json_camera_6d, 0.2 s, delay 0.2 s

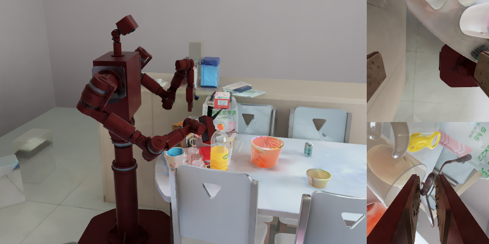R 191 63 2052, 60 20 78, -14 -93 35, 11. L 45 -92 2364, 1 95 32, -11 32 -94, 74. Camera 897, 0 -94 -34
{"right": {"position": [0.191, 0.063, 2.052], "rotation": [-0.789, 0.319, 0.526, -0.144, -0.927, 0.346], "gripper": 0.011}, "left": {"position": [0.045, -0.092, 2.364], "rotation": [0.994, 0.027, -0.107, -0.110, 0.320, -0.941], "gripper": 0.074}}

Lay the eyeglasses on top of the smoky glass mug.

{"right": {"position": [0.193, 0.076, 2.059], "rotation": [-0.788, 0.309, 0.532, -0.137, -0.931, 0.338], "gripper": 0.000}, "left": {"position": [0.045, -0.092, 2.364], "rotation": [0.994, 0.027, -0.106, -0.109, 0.320, -0.941], "gripper": 0.074}}
